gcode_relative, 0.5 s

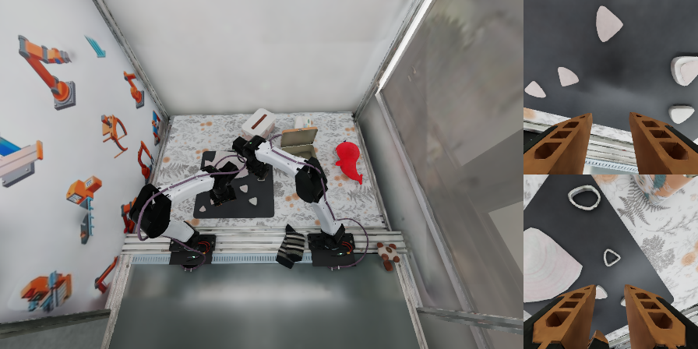R 301 12 98, 13 -6 -99, -62 -78 -3, 34. L 179 165 51, 0 -1 -100, 34 -94 1, 45. Camera -177 -15 954, 48 1 -88, -1 -100 -2

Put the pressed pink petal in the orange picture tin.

T1 G91 G1 X-24.8 Y57.9 Z-54.4 A1.0 B5.1 C15.9 S33.8
T2 G91 G1 X-13.1 Y89.0 Z-22.9 A0.0 B0.1 C12.1 S44.9
